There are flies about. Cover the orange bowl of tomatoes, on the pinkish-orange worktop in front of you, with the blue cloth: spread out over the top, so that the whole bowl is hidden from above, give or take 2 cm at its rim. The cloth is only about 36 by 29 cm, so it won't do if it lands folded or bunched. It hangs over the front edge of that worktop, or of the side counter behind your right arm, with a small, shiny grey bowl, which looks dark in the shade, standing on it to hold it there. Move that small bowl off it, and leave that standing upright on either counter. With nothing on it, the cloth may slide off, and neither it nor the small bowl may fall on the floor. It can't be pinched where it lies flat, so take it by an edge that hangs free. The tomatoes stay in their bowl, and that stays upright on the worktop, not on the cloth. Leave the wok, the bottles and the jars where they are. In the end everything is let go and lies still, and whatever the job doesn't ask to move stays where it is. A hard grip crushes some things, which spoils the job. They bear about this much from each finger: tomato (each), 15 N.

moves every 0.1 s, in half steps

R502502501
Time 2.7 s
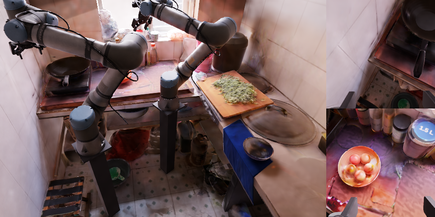C538 R460612610469589534574500567087 L329609499469588536576500565087

R511512505495506502500
R522524510490512502500
R535536516484520506500
R545546518481524507500
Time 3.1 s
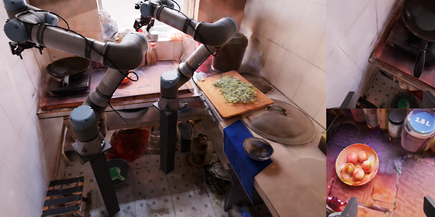C538 R464616612470591530579506561087 L329609499469588536576500565087

R556554521475530511500
R565560521472534514500
R574562520470540517500
R582564517471542520500
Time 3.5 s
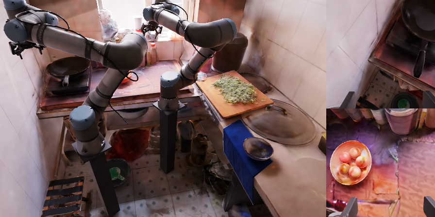C538 R476627615467592521589523539087 L329609499469588536576500565087

R587562515471546524500
R593560513472548529500
R594556509472552533500
R598552507476552535500
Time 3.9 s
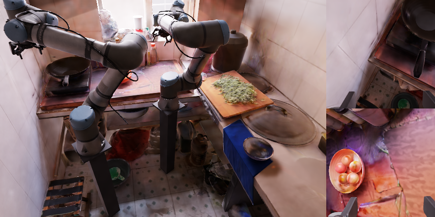C538 R493638618456588517590544505087 L329609499469588536576500565087

R598544502479554537500
R597536498483552538500
R595530492485552539500
R593524489489550539500
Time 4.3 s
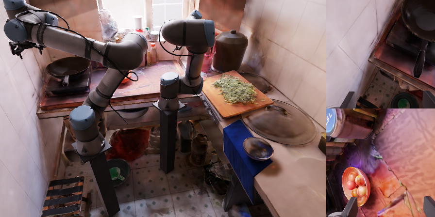C538 R511645617442578525572563471087 L329609499469588536576500565087

R587518486493548536500
R581512486496544533500
R573508484498538530500
R564504485501534527500
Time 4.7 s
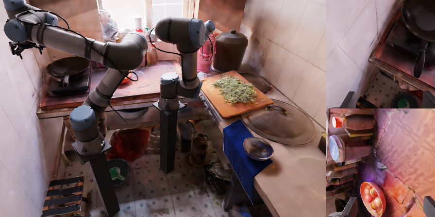C538 R526647614436566539547574453087 L329609499469588536576500565087

R550502485501528522500
R538500489502520516500
R523500493500512509500
R511500496500504504500
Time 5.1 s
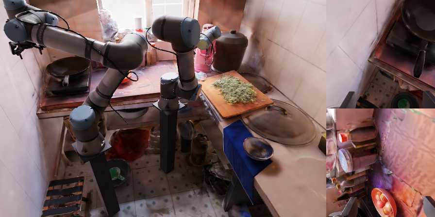C538 R532647612435559548534579448087 L329609499469588536576500565087

hold
hold
hold
hold
R506498501502502501500
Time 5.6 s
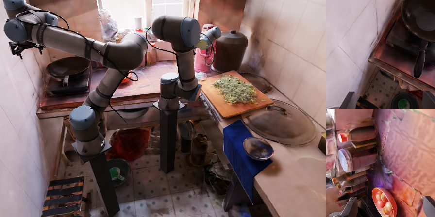C538 R532647612435559547533579448087 L329609499469588536576500565087

R519500502505508504500
R539502500507516510500
R561504497508524517500
R583504491510532522500
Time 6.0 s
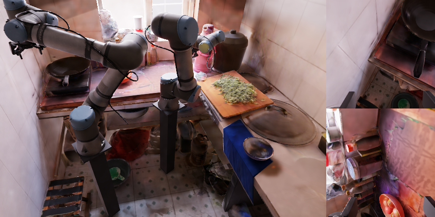C538 R541647612437552557522583449087 L329609499469588536576500565087

R600502481515538524500
R618502467521544527500
R630500449525548527500
R639498429530552526500
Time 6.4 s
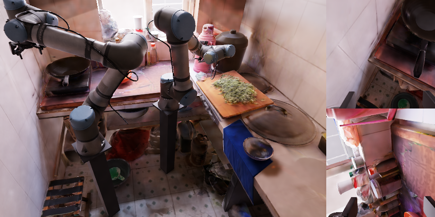C538 R563647605449533580494591459087 L329609499469588536576500565087

R640494407533556524500
R635492385537558521500
R624490365538558519500
R612486348539558515500
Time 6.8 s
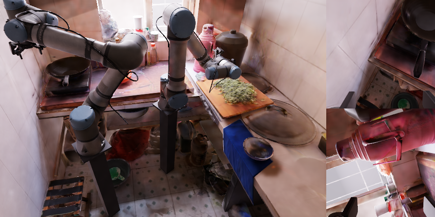C538 R587645584480507598471595487087 L329609499469588536576500565087

R593484338539558511500
R573484333537556506500
R550486334534552502500
R533486344533548499500
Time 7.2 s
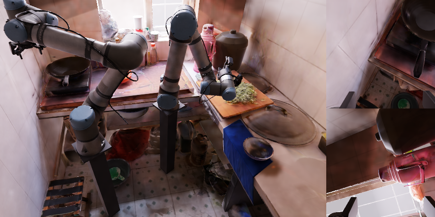C538 R600642554515483597470593521087 L329609499469588536576500565087

R516488361529542498500
R505490386523534497500
R499492414516524498500
R497496448509514500500
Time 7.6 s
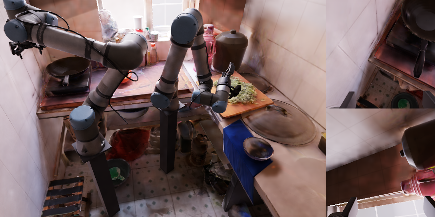C538 R601640534534470589477589539087 L329609499469588536576500565087

R497498477504506500500
R498500495
hold
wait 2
R505504489502504501500
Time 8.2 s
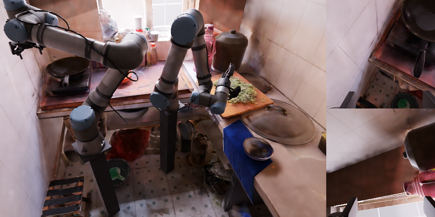C538 R601640532535469588478589540087 L329609499469588536576500565087

R519512458504512500500
R534524410510524498500
R544540358514536498500
R539558311518548495500
